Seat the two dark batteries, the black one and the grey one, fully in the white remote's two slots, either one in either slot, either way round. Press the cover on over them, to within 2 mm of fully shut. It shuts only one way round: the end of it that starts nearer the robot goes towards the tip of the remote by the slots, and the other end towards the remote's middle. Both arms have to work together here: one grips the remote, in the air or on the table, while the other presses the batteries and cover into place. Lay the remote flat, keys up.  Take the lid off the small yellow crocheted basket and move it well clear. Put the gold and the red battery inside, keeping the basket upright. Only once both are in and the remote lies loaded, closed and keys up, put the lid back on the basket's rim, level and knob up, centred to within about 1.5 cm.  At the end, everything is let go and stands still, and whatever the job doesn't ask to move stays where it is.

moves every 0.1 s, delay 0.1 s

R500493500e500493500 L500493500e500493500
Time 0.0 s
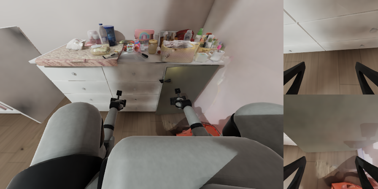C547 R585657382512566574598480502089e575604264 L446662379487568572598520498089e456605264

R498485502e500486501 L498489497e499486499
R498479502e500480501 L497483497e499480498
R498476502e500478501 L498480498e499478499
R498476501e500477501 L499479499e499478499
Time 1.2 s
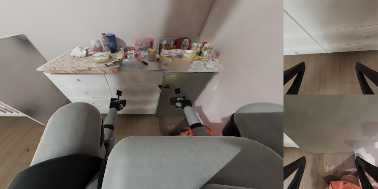C546 R584652388512566574598480502089e575600271 L445658385487568572598520498089e456601270

R498476502e500477501 L498480498e500478499
R498476501e500477501 L499480498e500478499
R498476501e500477501 L499480498e499478499
R499476502e500477501 L498480498e499478499
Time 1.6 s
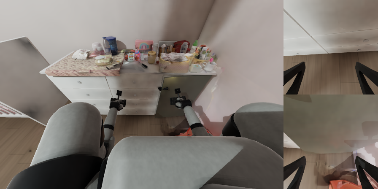C546 R584655385512566574598480502089e574603267 L445661382487568572598520498089e455604266

R499476502e500477501 L498480498e499478499
R498477502e500477501 L499480498e499478499
R498476502e499477501 L498480498e499478499
R498476501e500477501 L498480498e499478499
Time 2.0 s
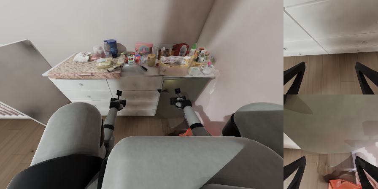C546 R589652385512566574598480502089e579600268 L449657382487568572598520499089e460601266

R498476501e500477501 L498480498e499478499
R499476502e500477501 L498480498e499478499
R499477501e500477501 L499480498e500478499
R498476502e500477501 L499480498e500478499
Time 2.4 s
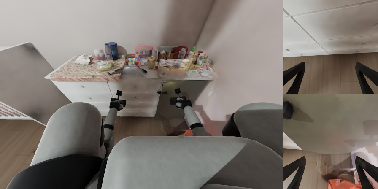C546 R586654382513566574598480500089e574602265 L447659381488568572598520497089e455603266

R498476502e500477501 L499480498e499478499
R499476502e500478501 L498480498e499478499
R499476501e500478501 L498480498e499478499
R498476501e499478501 L498480498e499478499
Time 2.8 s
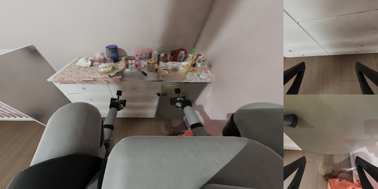C546 R581659382512566574598480502089e572607265 L442665379487568572598520499089e453608264

R498476502e500477501 L498480498e499478499
R498476502e500477501 L499480498e500478499
R498476502e500477501 L498480498e500478499
R498477501e500477501 L499479498e499478499
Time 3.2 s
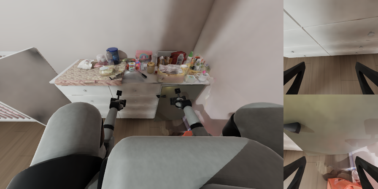C546 R584655384512566574598480502089e574603266 L445660382487568572598520498089e455604266

R499476502e500477501 L499479498e499478499
R499477501e500478501 L499479499e499478499
R499477501e500478500 L499479500e500478500
R499477501e499478500 L499479499e500478500
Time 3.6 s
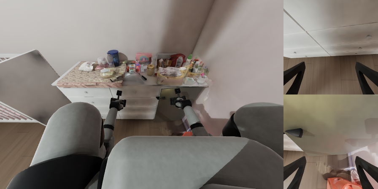C547 R589659383512566574598480502089e579606265 L449664380487568572598520498089e460607265

R499477501e500477501 L499479498e500478499
R499476501e500477501 L499479499e499477499
R499476501e500477501 L499478499e499477500
R498477501e500478501 L499479499e500478499
